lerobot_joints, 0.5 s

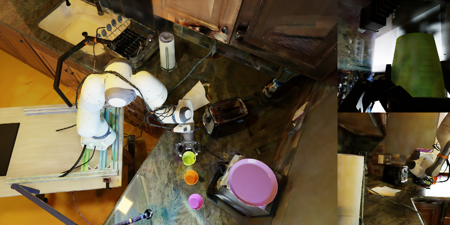R joints 3 24 -4 -126 -74 119 144, 514 -206 49, 0 -85 -52, 100 2 -3, 70. Camera 388 -532 1287, 2 46 -89, 100 -6 -1
{"j1.pos": 2.6, "j2.pos": 24.1, "j3.pos": -4.5, "j4.pos": -126.4, "j5.pos": -73.8, "j6.pos": 118.9, "j7.pos": 143.9, "grip.pos": 79}

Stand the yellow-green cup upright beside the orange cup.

{"j1.pos": 3.6, "j2.pos": 24.6, "j3.pos": -5.1, "j4.pos": -126.5, "j5.pos": -75.9, "j6.pos": 119.4, "j7.pos": 146.0, "grip.pos": 100}
